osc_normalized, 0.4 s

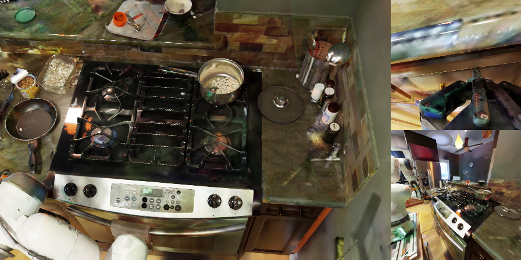R 352 499 113, 84 14 -53, 3 -97 -22, 0. Camera -189 -244 1551, 53 8 -85, 13 -99 -1

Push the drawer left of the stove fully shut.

[-0.005, 0.002, 0.000, 0.000, 0.000, 0.000, 1.00]
